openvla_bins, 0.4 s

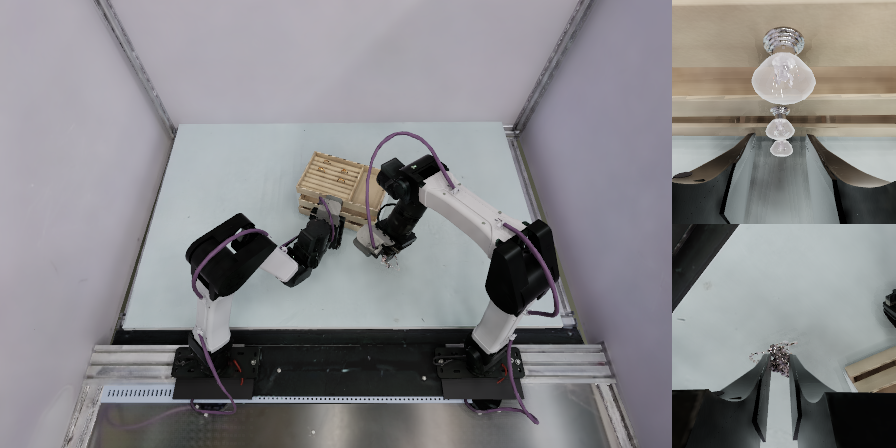R 115 72 892, -39 74 55, -69 -63 37, 14. L -8 -2 1073, 33 -59 73, 93 31 -18, 40. Camera 952, -1 -51 -86

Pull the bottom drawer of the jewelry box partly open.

128 128 128 128 128 128 0 128 128 128 128 128 128 118
